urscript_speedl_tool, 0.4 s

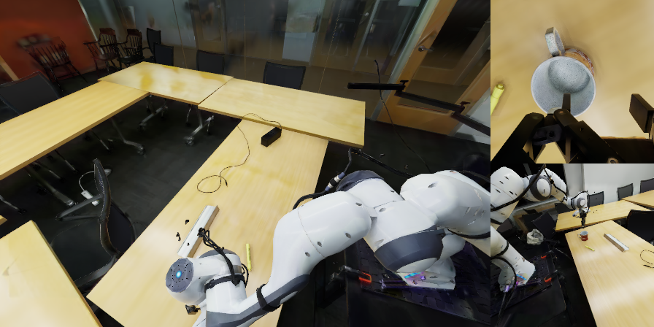R -127 830 162, 9 99 6, -82 11 -56, 65. Camera 978, -1 70 71, 100 1 0

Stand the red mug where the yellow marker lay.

speedl(in_tool([-0.006, 0.000, 0.084, 0.00, 0.00, 0.00]), a=5)
rq_move(67)
